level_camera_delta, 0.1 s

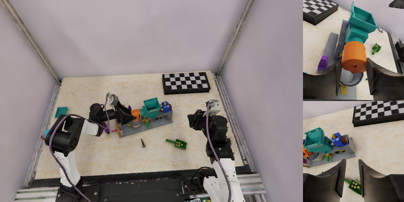R 201 757 427, -26 30 92, 94 31 16, 30. L -106 851 492, 96 0 29, 27 -38 -88, 53. Camera 983, 0 83 56, 100 0 0

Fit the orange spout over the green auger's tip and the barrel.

R500500500 L507500500500500500459
